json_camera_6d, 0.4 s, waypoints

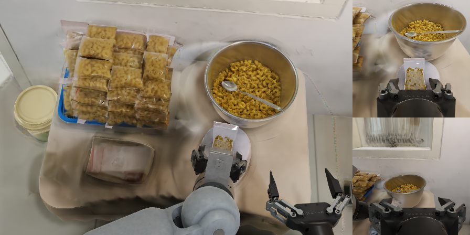R 227 99 882, -8 -72 69, 100 -5 6, 102. L 99 74 1054, 15 -30 94, 98 19 -9, 71. Camera 1022, 0 -45 -90
{"right": {"position": [0.227, 0.099, 0.882], "rotation": [0.007, -0.689, -0.725, 0.997, -0.054, 0.062], "gripper": 0.102}, "left": {"position": [0.099, 0.074, 1.054], "rotation": [0.154, -0.933, -0.325, 0.976, 0.194, -0.095], "gripper": 0.071}}

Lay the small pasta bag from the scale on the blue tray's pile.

{"right": {"position": [0.227, 0.099, 0.882], "rotation": [0.007, -0.689, -0.725, 0.997, -0.054, 0.062], "gripper": 0.102}, "left": {"position": [0.101, 0.072, 1.058], "rotation": [0.152, -0.933, -0.326, 0.976, 0.193, -0.098], "gripper": 0.028}}
